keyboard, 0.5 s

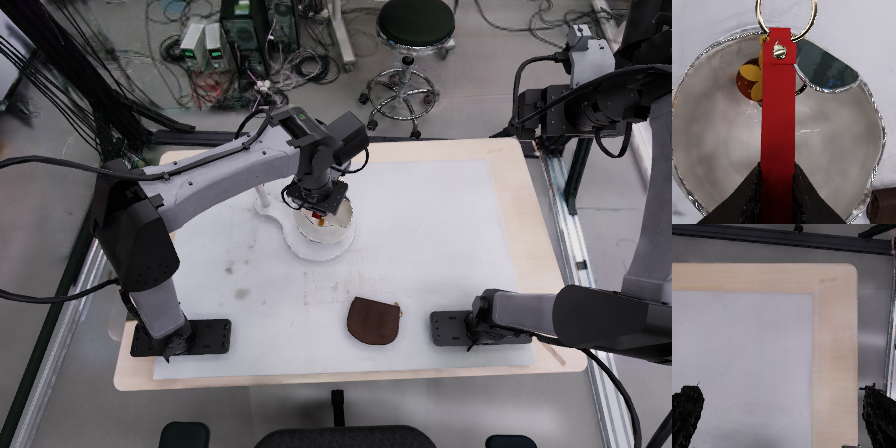R 323 422 355, -2 88 47, 100 1 3, 94. L -40 619 308, 3 100 6, 92 -1 -40, 16. Camera 737, -1 92 40, 100 1 0

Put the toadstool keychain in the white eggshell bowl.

L> a3 f6 s8 k2 j1 x7
